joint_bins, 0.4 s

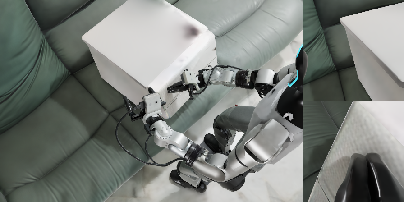R joints -27 -4 16 56 -11 -16 26, 360 44 725, 62 71 -32, 77 -62 12, 0. L joints -12 17 7 8 -6 9 -31, 392 179 868, 91 -37 -17, -40 -89 -20, 77. Camera 47 502 1900, 26 -30 -92, -77 -64 -1

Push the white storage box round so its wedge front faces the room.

109 134 136 145 116 137 118 0 128 128 128 128 128 128 128 255
